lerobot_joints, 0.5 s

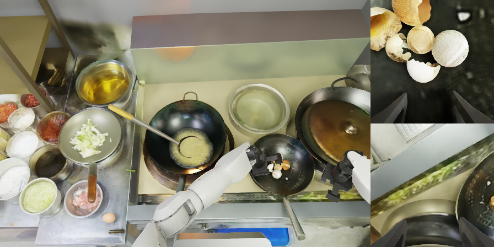R joints -68 -85 88 104 21 38 70, 454 -502 207, -5 -5 -100, 49 87 -7, 57. L joints 44 -7 -63 -49 -9 35 52, 587 -286 39, 1 -47 -88, -100 -2 0, 51. Camera 73 54 1372, 50 2 -87, 0 -100 -2
{"right_j1.pos": -68.3, "right_j2.pos": -85.3, "right_j3.pos": 88.5, "right_j4.pos": 103.8, "right_j5.pos": 21.5, "right_j6.pos": 37.7, "right_j7.pos": 70.1, "right_grip.pos": 64, "left_j1.pos": 44.0, "left_j2.pos": -6.7, "left_j3.pos": -63.1, "left_j4.pos": -48.5, "left_j5.pos": -8.9, "left_j6.pos": 35.0, "left_j7.pos": 51.5, "left_grip.pos": 56}

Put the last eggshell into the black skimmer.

{"right_j1.pos": -68.3, "right_j2.pos": -85.3, "right_j3.pos": 88.5, "right_j4.pos": 103.8, "right_j5.pos": 21.5, "right_j6.pos": 37.7, "right_j7.pos": 70.1, "right_grip.pos": 64, "left_j1.pos": 44.3, "left_j2.pos": -7.0, "left_j3.pos": -63.2, "left_j4.pos": -48.4, "left_j5.pos": -9.0, "left_j6.pos": 35.1, "left_j7.pos": 51.8, "left_grip.pos": 57}
